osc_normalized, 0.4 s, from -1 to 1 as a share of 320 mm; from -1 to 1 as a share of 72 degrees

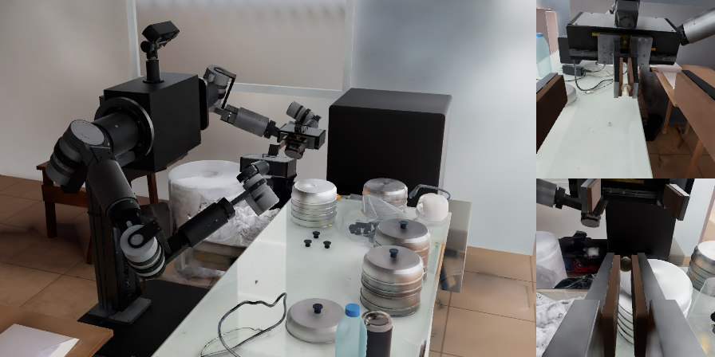R 466 -74 270, 0 99 -17, 100 0 0, 5. L 472 -8 291, 0 -100 -3, -100 0 8, 56. Camera 1021 -1742 852, -32 88 -34, 94 34 0

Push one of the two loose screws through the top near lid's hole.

[0.000, 0.000, 0.000, 0.000, 0.000, 0.000, 0.92, 0.074, 0.176, -0.090, 0.060, 0.252, 0.036, -0.54]
